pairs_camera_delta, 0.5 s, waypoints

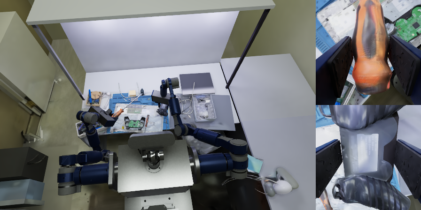R 42 12 1368, 3 44 90, 96 22 -14, 56. L -294 81 1263, 34 8 93, 77 55 -33, 38. Camera 1258, -1 -50 -86

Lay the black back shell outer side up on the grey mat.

R: position x=+38 y=+24 z=-12 rotation rx=+0.3 ry=+10.6 rz=+18.2 grip=-41 | L: position x=+3 y=-8 z=+8 rotation rx=+0.1 ry=+1.9 rz=+3.3 grip=-33
